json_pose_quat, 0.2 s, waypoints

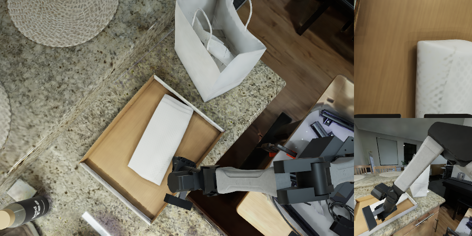R 424 313 23, 47 24 -85, 82 23 52, 0. Camera 422 309 1066, 8 -11 -99, -78 -63 0
{"arm": {"position": [0.424, 0.313, 0.023], "rotation": [0.125, 0.570, 0.774, 0.245], "gripper": 0.000}}

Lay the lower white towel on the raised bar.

{"arm": {"position": [0.434, 0.316, 0.031], "rotation": [0.129, 0.570, 0.770, 0.258]}}
